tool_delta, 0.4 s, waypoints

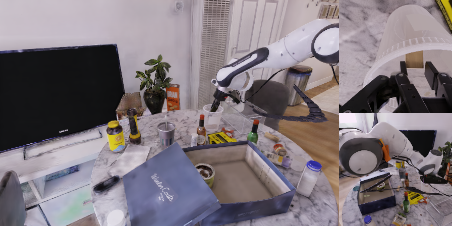R 237 485 947, -33 94 9, -30 -1 -95, 31. Camera 583, -1 44 90, 100 2 0

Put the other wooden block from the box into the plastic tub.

R500500497500500500509
